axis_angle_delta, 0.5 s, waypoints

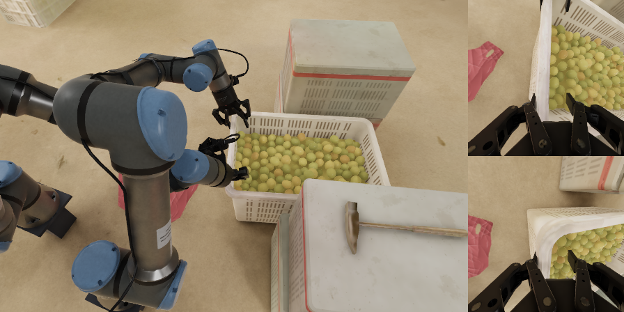R 621 -217 281, -4 -48 -88, 51 -76 39, 57. L 428 -329 285, 52 -7 -85, 52 -76 38, 57. Camera 42 -585 1073, 48 32 -82, 56 -83 0

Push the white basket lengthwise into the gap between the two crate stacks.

right position: 0.5 -0.8 0.8; rotation: -0.65 0.06 0.75 0.6; gripper: 5.6
left position: 0.3 -0.6 0.9; rotation: -0.78 -0.63 -0.07 1.4; gripper: 5.6
